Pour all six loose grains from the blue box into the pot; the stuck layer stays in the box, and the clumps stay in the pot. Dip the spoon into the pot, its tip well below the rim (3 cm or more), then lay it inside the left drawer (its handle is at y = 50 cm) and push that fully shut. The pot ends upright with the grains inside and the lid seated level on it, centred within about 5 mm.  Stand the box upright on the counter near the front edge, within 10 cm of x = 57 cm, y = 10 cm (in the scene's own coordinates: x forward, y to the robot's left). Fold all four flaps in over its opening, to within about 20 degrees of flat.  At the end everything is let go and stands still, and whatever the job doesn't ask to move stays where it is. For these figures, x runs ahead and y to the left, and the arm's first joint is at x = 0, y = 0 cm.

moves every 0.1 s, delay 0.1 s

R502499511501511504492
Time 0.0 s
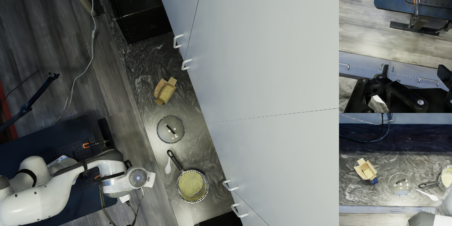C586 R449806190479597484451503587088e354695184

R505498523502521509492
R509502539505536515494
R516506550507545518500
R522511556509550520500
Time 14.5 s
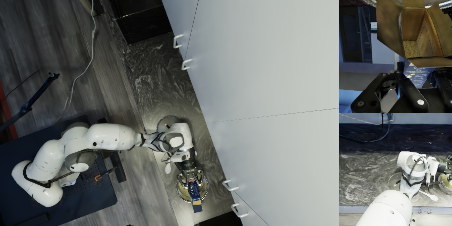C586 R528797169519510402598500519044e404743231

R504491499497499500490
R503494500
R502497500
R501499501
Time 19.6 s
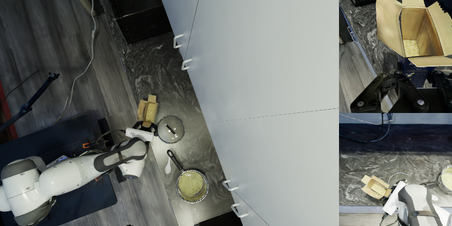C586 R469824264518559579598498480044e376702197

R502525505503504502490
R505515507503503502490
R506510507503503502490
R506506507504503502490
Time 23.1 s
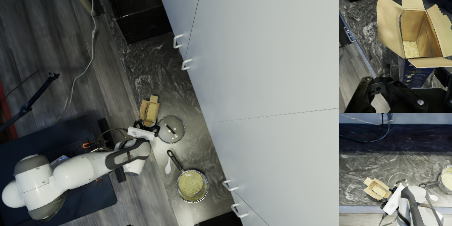C586 R470834265519557580597500476081e384706200

R495485482495500501500
R494477474493500502500
R493471470492500502500
R491469468492500502500
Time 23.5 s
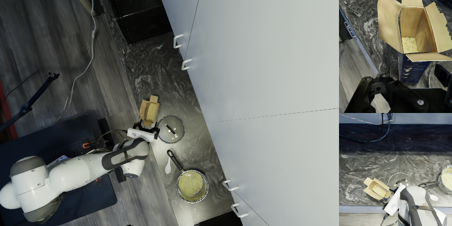C586 R469832260518562576597500477081e380704198

R490470468492501502500
R491479477495501501500
R493488487
R494495494
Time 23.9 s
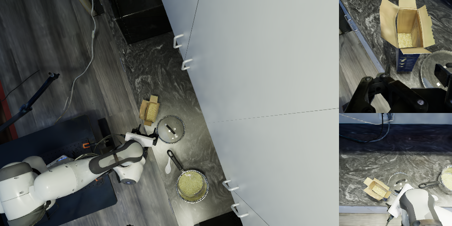C586 R468824252518568571597500476081e372700194

R496501497
R498502498
hold
hold
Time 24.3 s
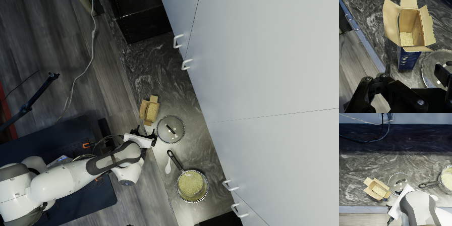C586 R466823251518568571597500476081e370699193

hold
hold
hold
R500499502
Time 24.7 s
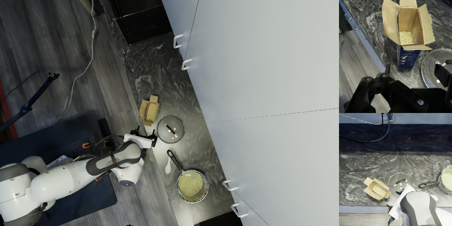C586 R466824251518568571597500476081e370699193

R500499502
R500499502
hold
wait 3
R501499501500500500460
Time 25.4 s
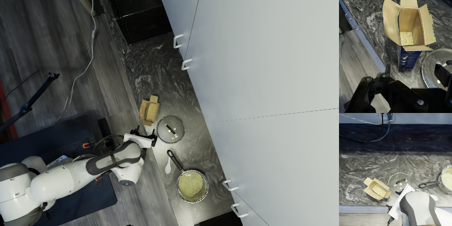C586 R466824251517568571597500476081e370699193

R501499501500500500460
R501499501500500500460
R501499501500500500460
R501500500500500500460
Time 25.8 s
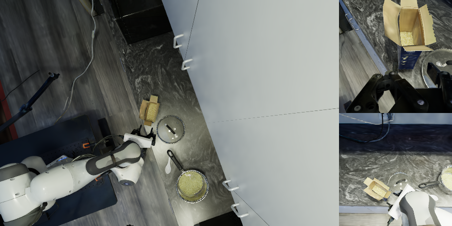C586 R466823251517569571597500476054e370699193

R501500500500500500460
R501500500500500500461
R501500500500500500471
R501500500500500500480
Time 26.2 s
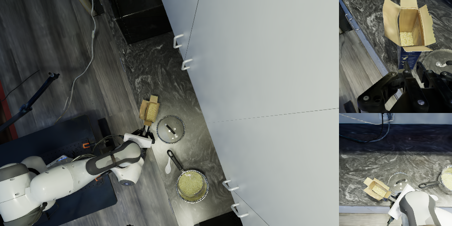C586 R466823251517569571597500476015e370699193

R501501500500500500490
hold
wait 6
R501496501492499502500
R502492502483499504500
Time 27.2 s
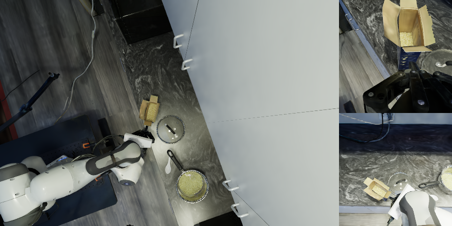C586 R466823251517569570597500476000e370699193

R503483504480500504500
R503475509482501503500
R503470514483502502500
R503469514483502502500
